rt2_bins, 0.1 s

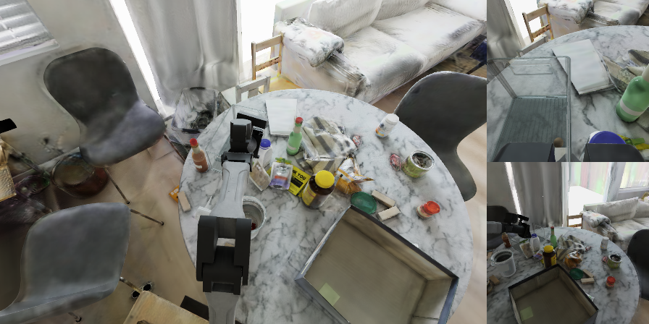R 608 156 105, 85 0 -52, 0 -100 0, 3. Camera 151 4 771, 49 20 -85, 38 -93 -1

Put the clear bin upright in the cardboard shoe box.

0 129 128 141 130 123 128 255
